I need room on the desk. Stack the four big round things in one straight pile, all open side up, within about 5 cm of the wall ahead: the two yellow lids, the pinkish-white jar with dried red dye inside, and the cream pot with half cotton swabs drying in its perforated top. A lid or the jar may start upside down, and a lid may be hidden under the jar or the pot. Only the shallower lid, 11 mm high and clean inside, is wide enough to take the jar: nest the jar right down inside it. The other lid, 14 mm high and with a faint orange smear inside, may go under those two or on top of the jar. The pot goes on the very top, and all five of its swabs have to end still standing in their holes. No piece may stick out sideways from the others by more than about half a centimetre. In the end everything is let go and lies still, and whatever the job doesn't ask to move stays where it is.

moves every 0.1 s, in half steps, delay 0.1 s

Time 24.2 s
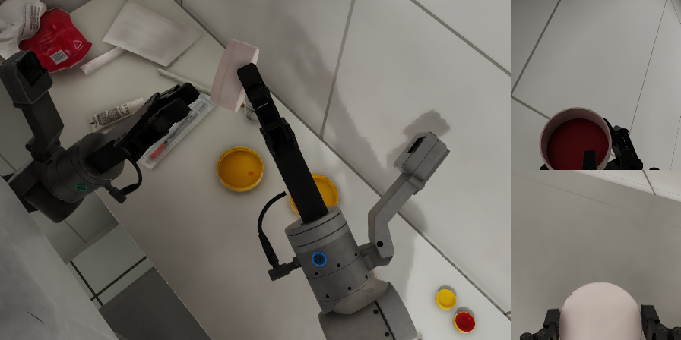C565 R497601322458459581504588546063e503634192 L482601315573432506474465410019e362629280

R500500500500500500504 L526474502e507518531
L521484495
R500500500500500500490 L517492497
L516498498
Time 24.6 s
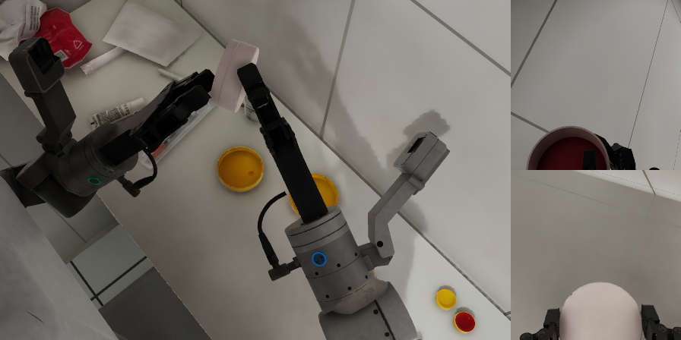C565 R497601322458459581504588546063e503634192 L487596315572431506474465410019e363631283

R500500500500500500504 L511502500e501508523
L507502501e495506528
R500500500500500500490
hold
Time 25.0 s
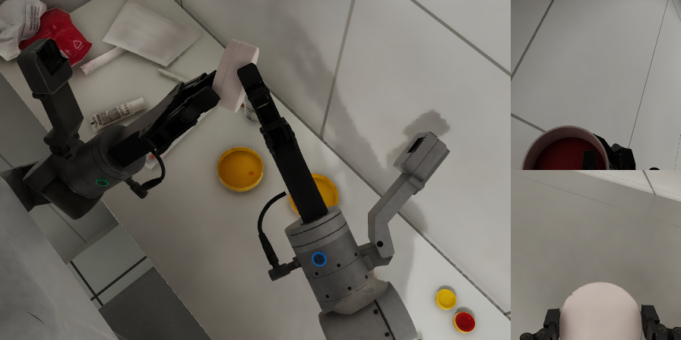C565 R497601322458459581504588546063e503634192 L489595314572431506474465410019e364633286

R500500500500500500504 L500502503497500500482
L500502503497500500482
R500500500500500500490 L500502503500500500491
hold
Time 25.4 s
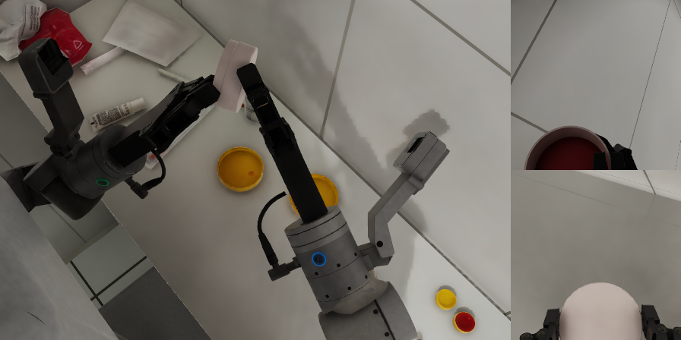C565 R497601322457459581504588547063e503634192 L489596315572431507474464410004e364633286

hold
hold
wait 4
R500500500500500500514
R500500500500500500510
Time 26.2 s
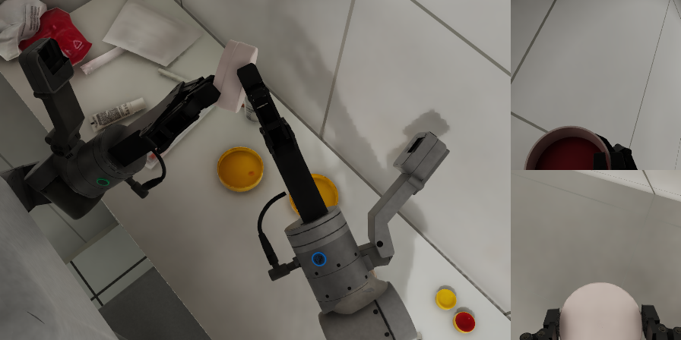C565 R497601322457460581504588546064e503634192 L489596315572431506474464410004e364633286

R500500500500500500508
hold
hold
hold
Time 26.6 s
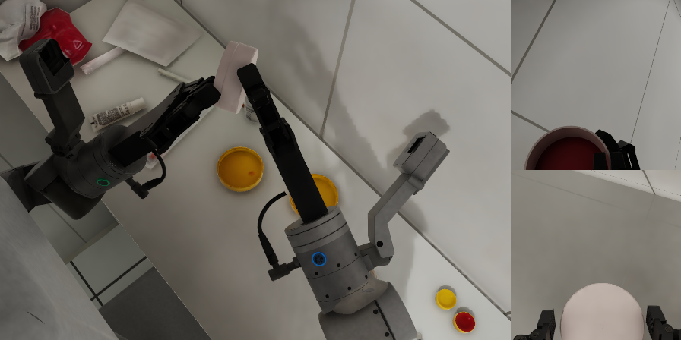C565 R497601322458459581504588546071e503633191 L489596315572431506474464410004e364633287

hold
R511502494500500497500 L494502503500500503497
R522504488498500493500 L489504506500500506497
R532514478494502478500 L502526513503504520497
R536518468490502466500 L518544516507506531497
R538518459489502457500 L536560517511506543497
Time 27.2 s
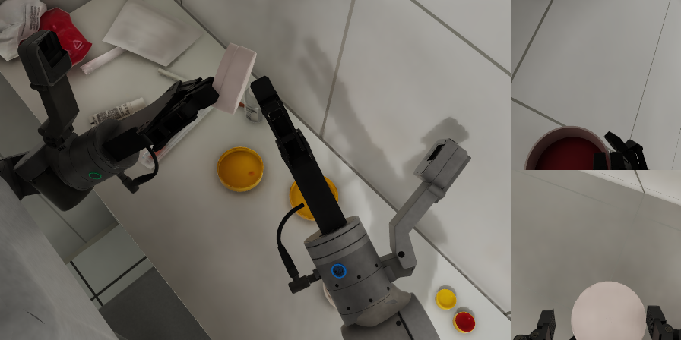C565 R502603319454466582513589544071e507630188 L489599316578438503475464410004e361631289

R535520456488502448500 L549570518513508551497
R535520454486502445500 L552570518514510549497
R534520452486500445500 L553568520514510549497
R534526452486500445500 L546572516514508549497
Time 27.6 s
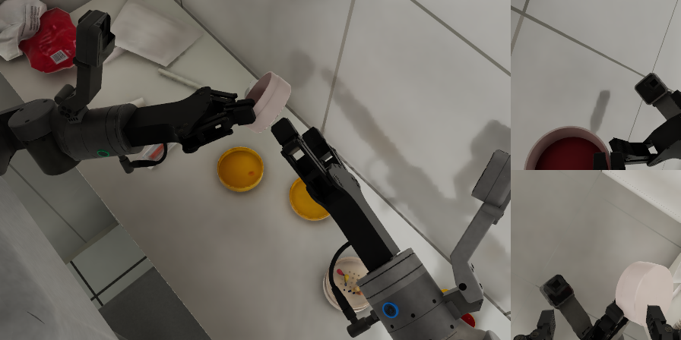C565 R509607310448492585546582536071e515618179 L499615319595470493481463409004e359632299

R534530452484502447500 L538574509516508548497
R535548451486502448500 L530584498514510549497
R534564452487502447500e497440459 L521588489514510549497
R534584452484502447500e489448462 L515594484514510549497
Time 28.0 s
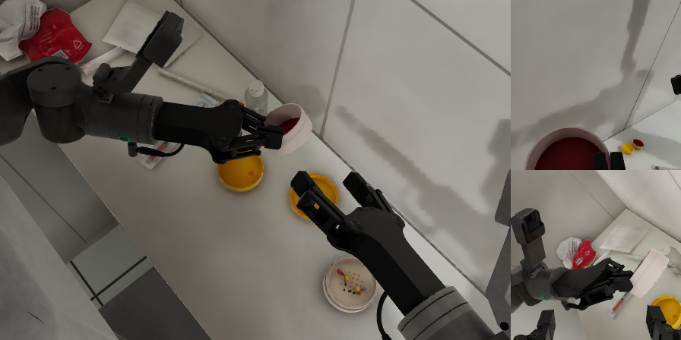C565 R517616300451521585575560528071e518603170 L506633319598508484488466407004e364635310

R532590451484502450500 L514594483514510549497
R531596449484502450500 L514592483514510546497
R531598449484502450500 L514584485513510542497
R528592452486502454500 L511560488509506531497
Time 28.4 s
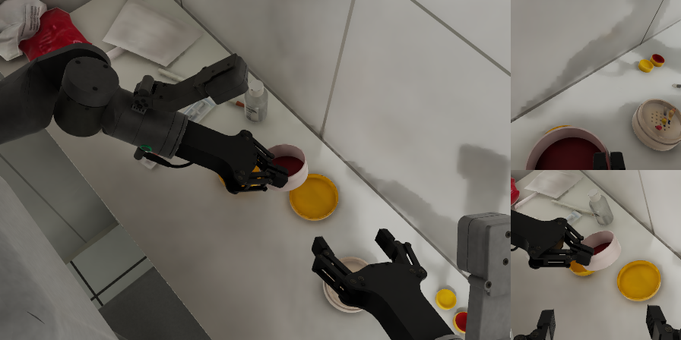C565 R526637289469550581595524521071e514595162 L508656315585548479492472404004e374639319

R525586455487502455500 L511536494506502520497
R517562467491502469500 L507518496503502508497
R508540477492500482500 L504506501
R505518489497500492500
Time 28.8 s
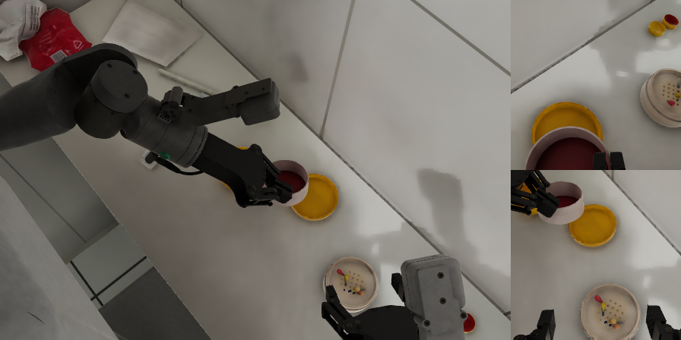C565 R530650282484561577598501519071e510593159 L509660314581555479493474404004e380641321

R500504497
hold
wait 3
L514504494
L528506488
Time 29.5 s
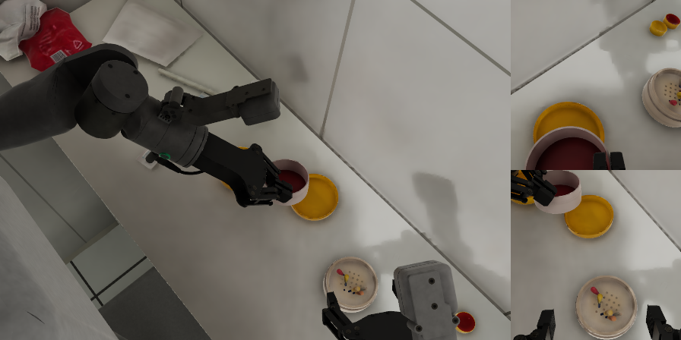C565 R530651282484561577598501520071e509593159 L510661314581555479493474404004e382642321

L543506486
L548510490
L537510493
L524512498
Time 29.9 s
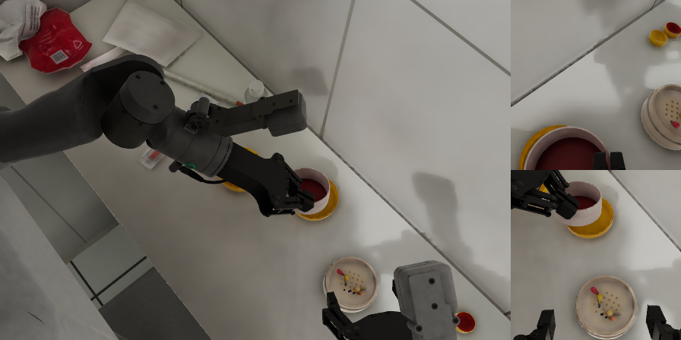C565 R530651282484561577598501519071e509593159 L518662311581555479492474404004e387644321

L514512502e508498515
L507512504e502496518
L502510510
L500506511
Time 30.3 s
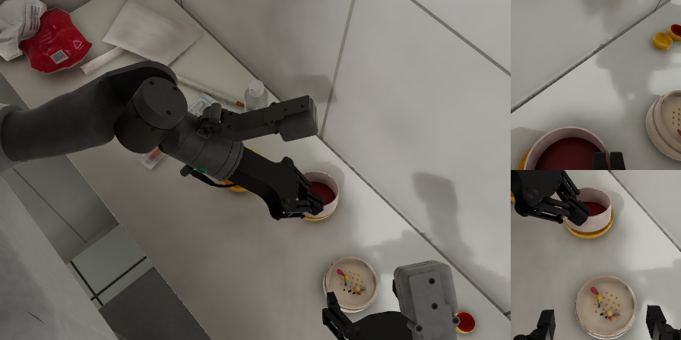C565 R530651282484561577598501519071e509593159 L520665312581555479492474404004e390644322

L500504511501498501497
L502502513503498500497
L502506513511498500497e496494519
L500510511520500499497e495492523
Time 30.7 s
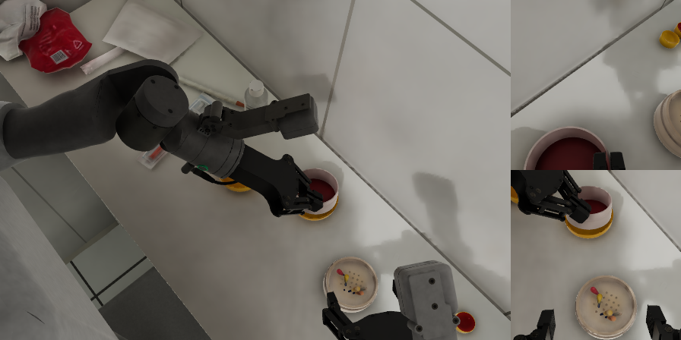C565 R530651282484561577598501519071e509593159 L520666314581556481493476403004e389643324

L499512504523500499497
L500512506524500498497
L497512503520500499497
L497514503518500501497
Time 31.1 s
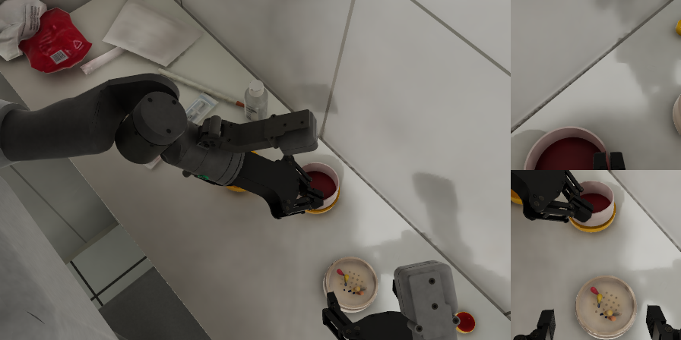C565 R530651282484561577598501519071e509593159 L521667315582557489493492401004e389642327

L497516506513498501497
L496518504509498503497
L493516504
L493512504
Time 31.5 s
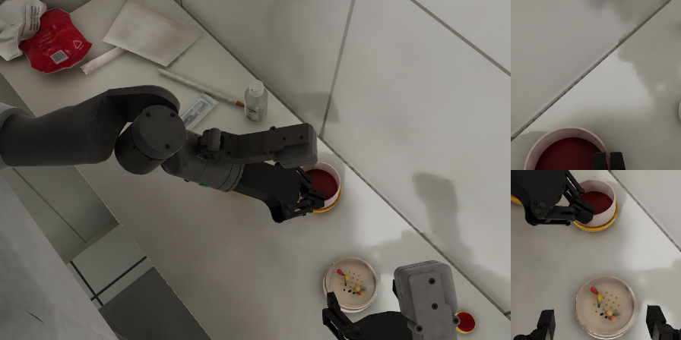C565 R530651282484561577598501519071e509593159 L521668315582557494493500400004e389642327

L497506503
L497506503
L497506503
L497504503
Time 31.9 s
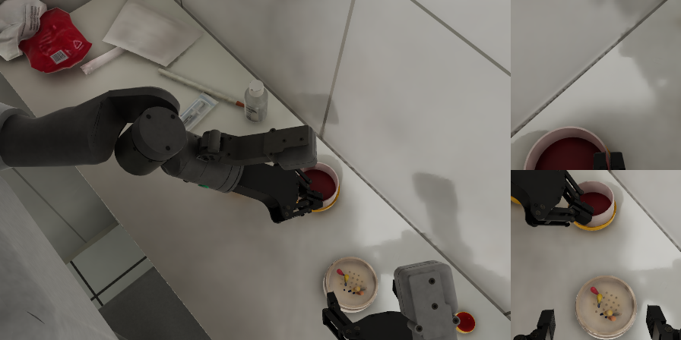C565 R530651282484561577598501519071e509593159 L521669315582557494493500400004e389642327

L497504500
L497504500
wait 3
L500502500500500500514
L500500500500500500511
L500500500500500500508
L503494500
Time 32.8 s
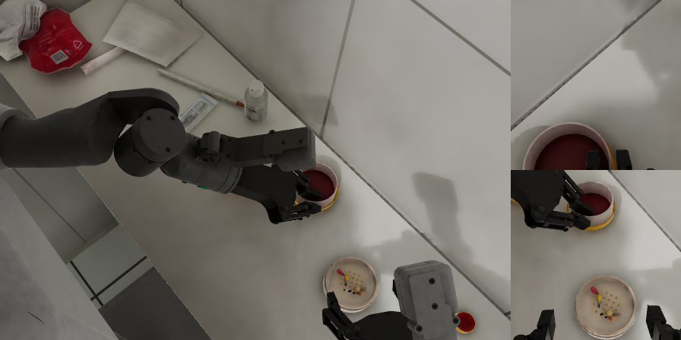C565 R530651282484561577598501519071e509593159 L520671316581558495493500400014e388642327

L503494500
L503494500
L503490500
L503484500
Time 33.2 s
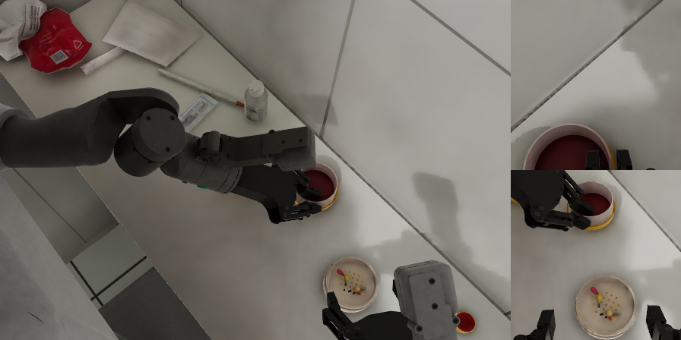C565 R530651282484561577598501519071e509593159 L520670315581558495493500400014e389642327

L501472501
L504460501
L485454510500496494500
L465452520501492493500
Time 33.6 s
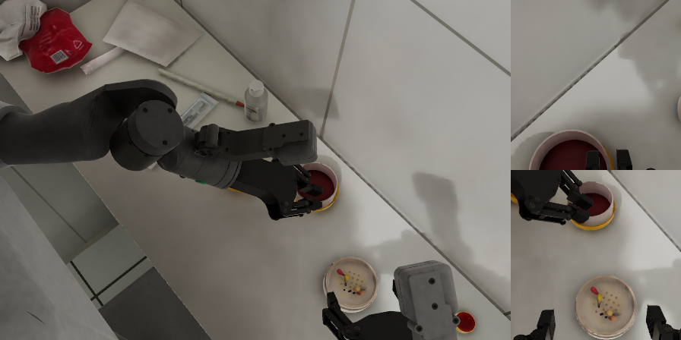C565 R530651282484561577598501519071e509593159 L519663316582557495494501400014e386642327

L452454545504482487517
L451448564506472479517
L452450581509464473528
L458452586509460470519
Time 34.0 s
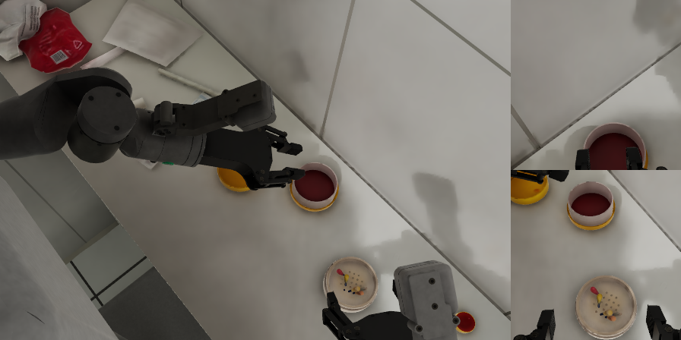C565 R530651282484561577598501519071e509593159 L510652328589543514513505401036e375639322

L458458589509460470528
L456458588509460470519
L445470585508462474520
L436480580506466476511
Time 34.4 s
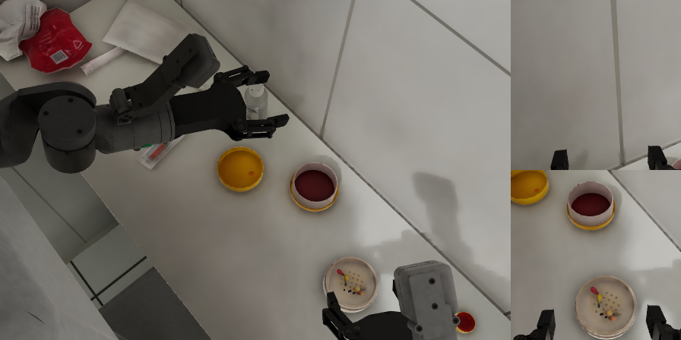C565 R530651282484561577598501519071e509593159 L503643345589523539539506408064e364635316

L415498576506470481506
L402510572507474484500
L400516568507478487500
L404518564505478489500
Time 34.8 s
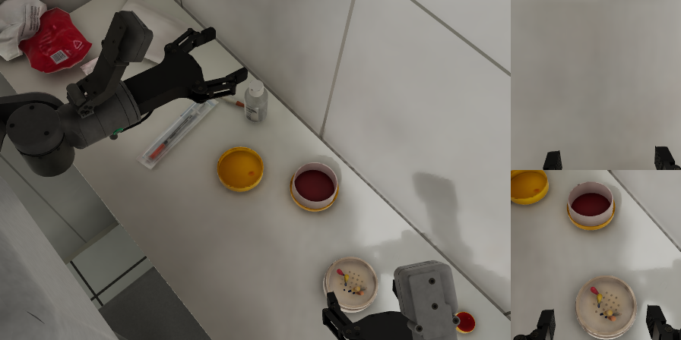C565 R530651282484561577598501519071e509593159 L484640362581505559559502419072e353627310

L429516549503484491500e471472473
L454512531501490496500e485484478
L478506515
L493504504
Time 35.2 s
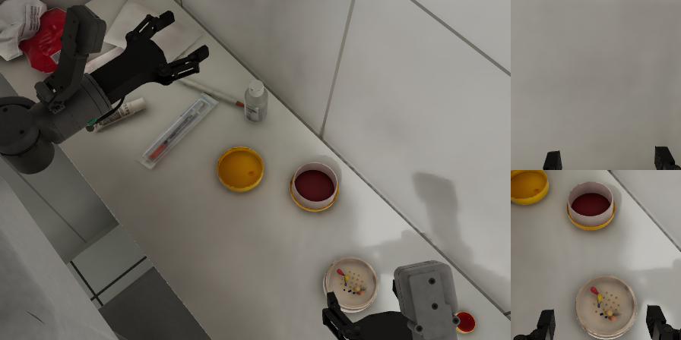C565 R530651282484561577598501519071e509593159 L474642369576500565565500424072e348622307

L499502501
hold
R482506522499498499500
R463514545497496497500
R440516570494490497500
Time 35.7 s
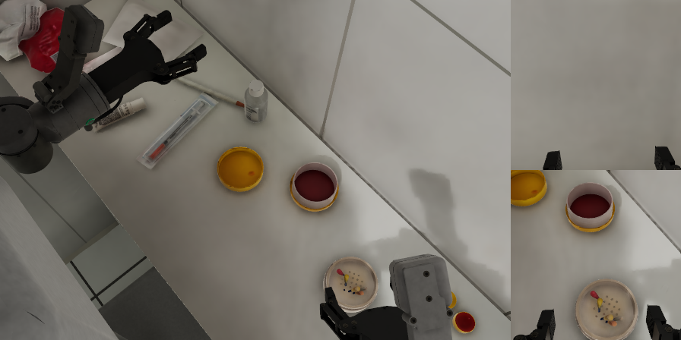C565 R528652285485562577598500519071e512594161 L473642369575500566566500425072e348621306

R431518583494488497500
R427514596496486496500
R424508604499486499500
R424508601499488499500
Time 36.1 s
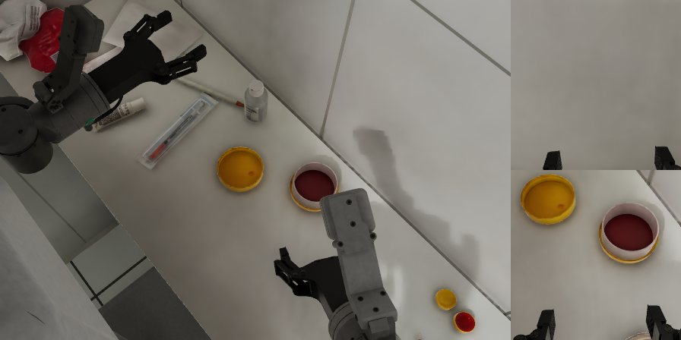C565 R513658303480567571596500527071e519609176 L473642369576500566566500424072e348621306

R425512597496488499500
R428514591496488499500
R436514586499490499500
R454510561499492499500
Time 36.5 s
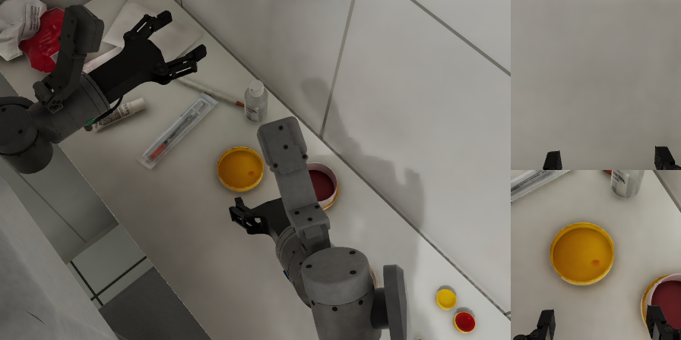C565 R501662319477570568594500533071e521623193 L473642369576500566566500424072e348621306

R469506539497494500500
R488502519
R495500506
hold
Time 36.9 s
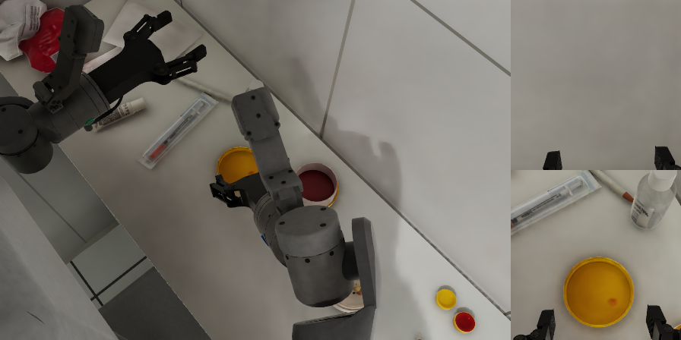C565 R496663326474571566593500536071e520628204 L473642369576500566566500424072e348621306

hold
R496518507
R493536513
R492542517
R491540519
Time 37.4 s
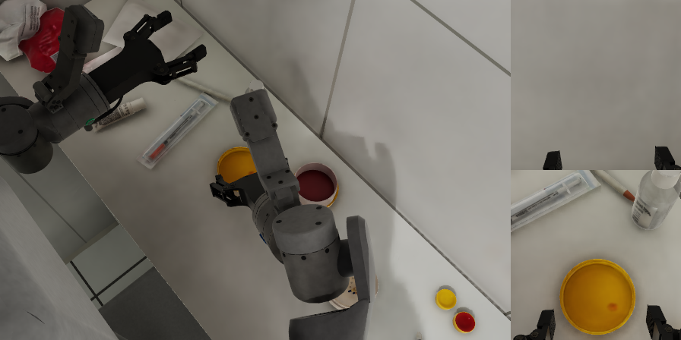C565 R495667328475571566593500536071e520629205 L473642369576500566566500424072e348621306

R489528520
R488518522
R492510520
R495506514
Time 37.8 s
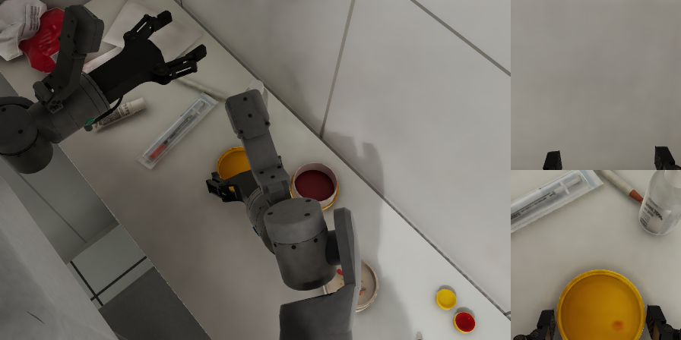C565 R493673332474571566593500536071e518631209 L473642369576500566566500424072e348621306

R499502507
R499500504
hold
hold
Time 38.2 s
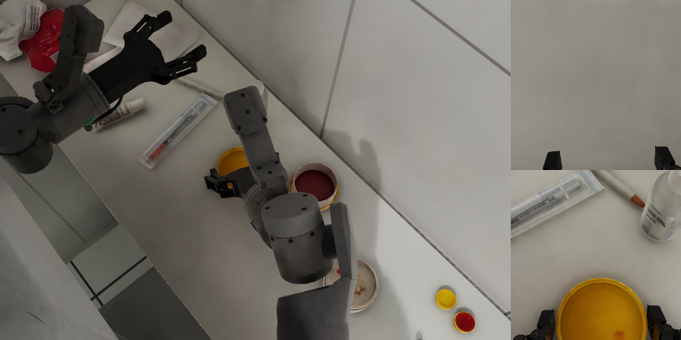C565 R492673333474571566593500536071e518631210 L473642369576500566566500424072e348621306

R501500501500500500487
R501500501500500500487
R500500500500500500491
R500500500500500500492
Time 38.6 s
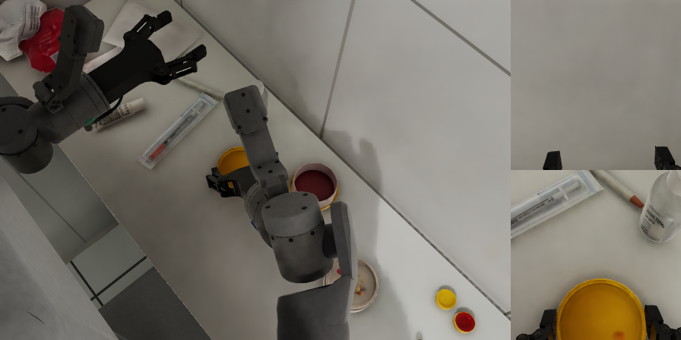C565 R493673333474571566593500536068e518631210 L473642369576500566566500424072e348621306

R500500500500500500492
R500492500
R500484500
R499464501
R501448501
R502462504e516490504
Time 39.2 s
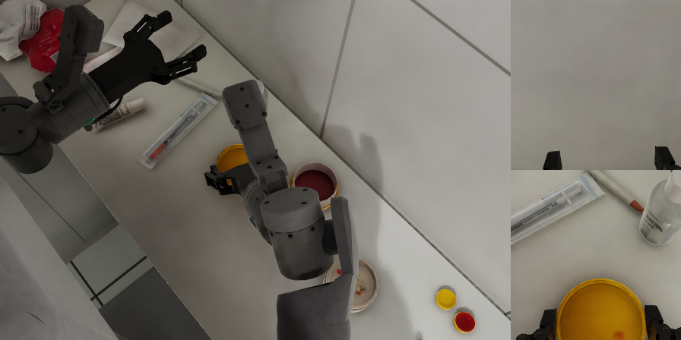C565 R492669333474571565593501536068e518631211 L473642369576500566566500424072e348621306

R502484504e513492501
hold
hold
hold
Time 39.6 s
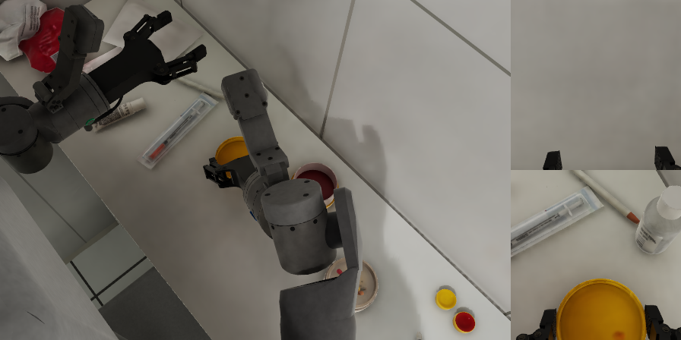C565 R492666334474571566593500536068e521629210 L473642369576500566566500424072e348621306

R521484487
R540470472
R567456461
R579452454
R590468450
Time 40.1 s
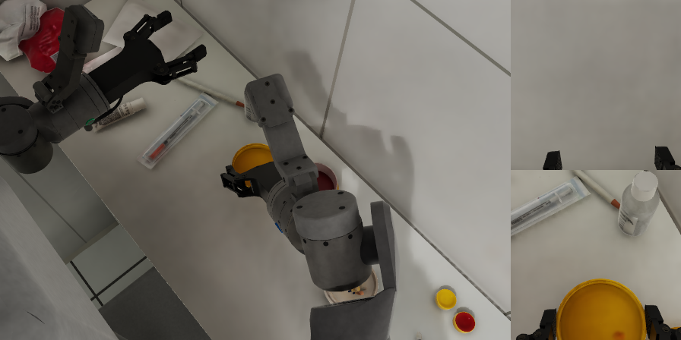C565 R501660327473571565593501537068e525624205 L473642369576500566566500424072e348621306

R590490448
R586516446
R580532449
R558530461
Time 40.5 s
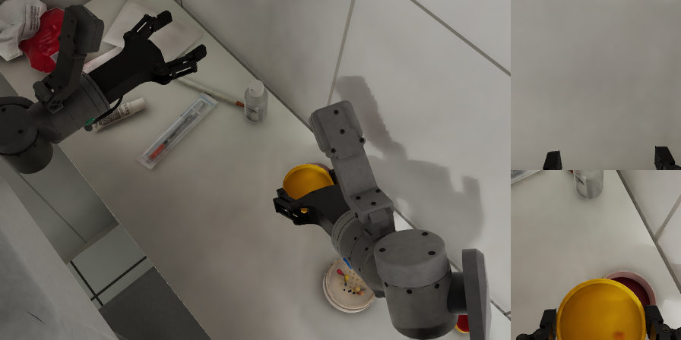C565 R518658317474570566593500537068e529615194 L473642369576500566566500424072e348621306

R540522475
R518510487
R508504494
hold
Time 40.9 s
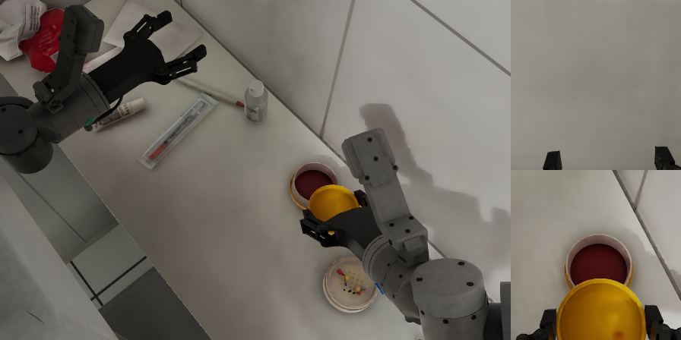C565 R524662313475571566593500536068e529612191 L473642369576500566566500424072e348621306

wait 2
R494502519
R486504539
R478506553
R478506559
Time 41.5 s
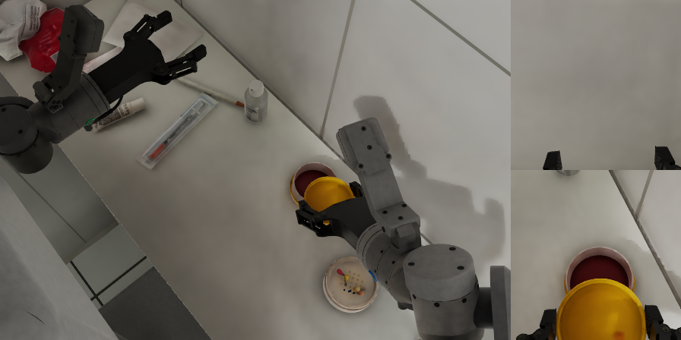C565 R523662317475571566593500536068e529615194 L473642369576500566566500424072e348621306

R483508544
R490510529
R498512511
R499510504
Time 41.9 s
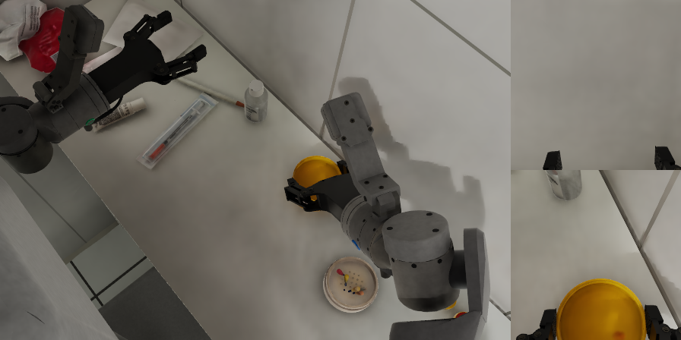C565 R520664325474571566593500536068e529619201 L473642369576500566566500424072e348621306

R501510501
R499508501
R499506499
R499504499
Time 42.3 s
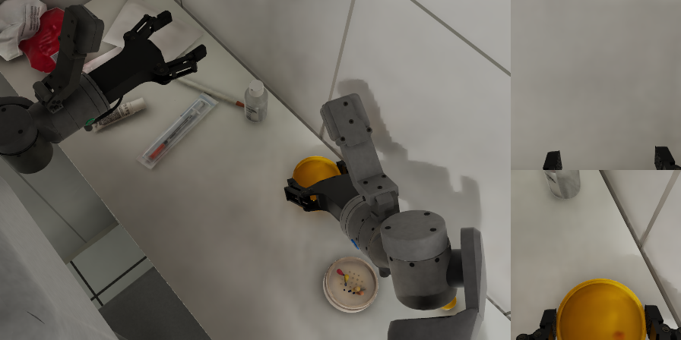C565 R520665326474571566593500536068e529619202 L473642369576500566566500424072e348621306

hold
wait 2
R500502500501500499514
R500500500501500499505
hold
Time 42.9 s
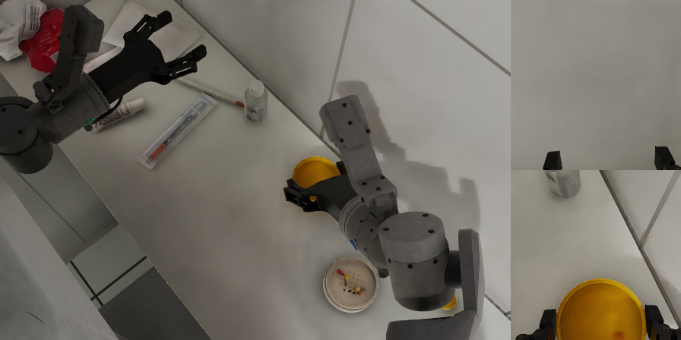C565 R520666325475571566593500536071e529619202 L473642369576500566566500424072e348621306

hold
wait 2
R501496499
R503492494
R503486491
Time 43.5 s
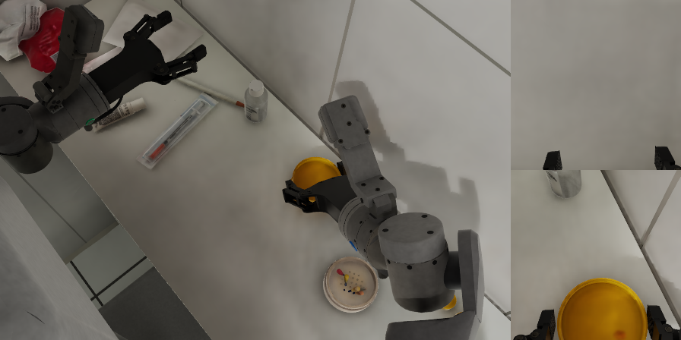C565 R520665325475571566593499536071e529619201 L473642369576500566566500424072e348621306

R504484490
R507476487
R507470484
R517470461500494500500
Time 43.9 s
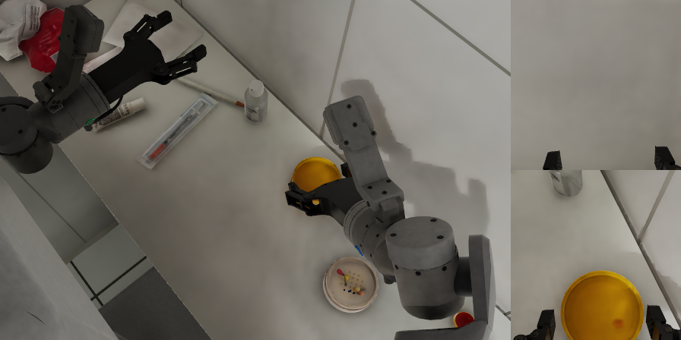C565 R521661322475571566593500536071e530615197 L473642369576500566566500424072e348621306

R525474438500486500500
R542488405501478499500
R547496382501470499500
R557510372497472497500
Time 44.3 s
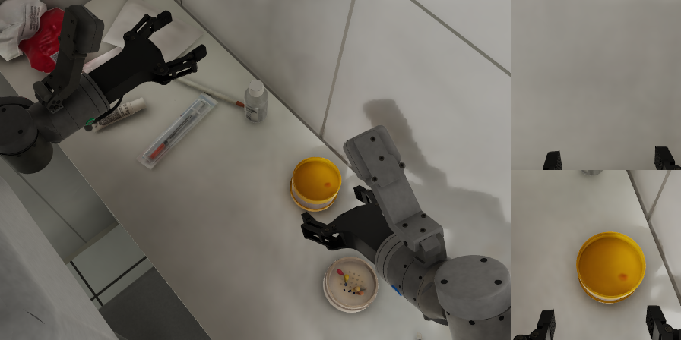C565 R525657308465569563587500549071e532607188 L473642369576500566566500424072e348621306

R555510377497472497500
R542508408497480500500
R532506440497488500500
R513502471500494500500
